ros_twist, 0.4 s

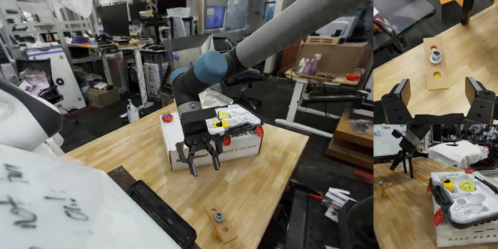R 437 102 185, -51 41 -75, 64 77 -1, 59. Camera 265 450 559, 48 -72 -50, -85 -53 -4

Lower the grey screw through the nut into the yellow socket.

twist: {linear: {x: 0.000, y: 0.002, z: 0.004}, angular: {x: 0.00, y: -0.01, z: 0.00}}
gripper: {position: 0.059}
